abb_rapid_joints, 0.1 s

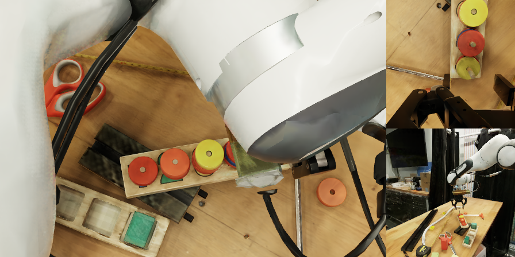R joints 5 31 -19 -91 11 114 22, 647 -113 83, -12 3 -99, 62 79 -5, 54. Camera 461 -134 677, 20 17 -96, 64 -76 0
MoveAbsJ [5.3,30.7,-18.7,-91.3,11.0,113.8,21.7], vmax, fine, tool0;
g_MoveTo 53.8;

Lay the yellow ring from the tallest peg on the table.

MoveAbsJ [6.5,31.9,-19.1,-93.0,10.0,116.8,23.7], vmax, fine, tool0;
g_MoveTo 53.7;
